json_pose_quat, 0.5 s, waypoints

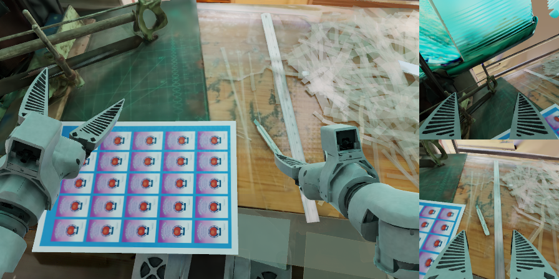R 463 -185 138, 55 19 -81, 26 -96 -5, 95. L 471 221 323, 94 0 -34, -14 -91 -38, 119. Camera 206 -48 802, 38 8 -92, 12 -99 -4
{"right": {"position": [0.463, -0.185, 0.138], "rotation": [0.062, -0.945, -0.117, -0.300], "gripper": 0.095}, "left": {"position": [0.471, 0.221, 0.323], "rotation": [0.116, -0.802, 0.171, -0.560], "gripper": 0.119}}

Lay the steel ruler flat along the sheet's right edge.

{"right": {"position": [0.547, -0.200, 0.122], "rotation": [0.020, -0.979, -0.107, -0.172], "gripper": 0.084}}
